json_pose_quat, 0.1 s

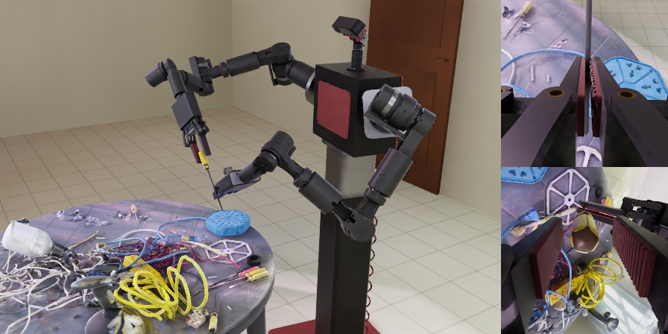R 503 25 261, -12 70 -71, -42 61 67, 41. L 485 129 160, 14 -81 -56, -99 -17 0, 4. Camera 933 1679 841, -32 -88 -34, -94 34 0
{"right": {"position": [0.503, 0.025, 0.261], "rotation": [0.028, -0.220, 0.897, 0.382], "gripper": 0.041}, "left": {"position": [0.485, 0.129, 0.160], "rotation": [0.301, 0.676, -0.569, 0.359], "gripper": 0.004}}

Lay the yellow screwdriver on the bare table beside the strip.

{"right": {"position": [0.502, 0.027, 0.259], "rotation": [0.025, -0.219, 0.898, 0.381], "gripper": 0.042}, "left": {"rotation": [0.301, 0.677, -0.569, 0.358], "gripper": 0.000}}
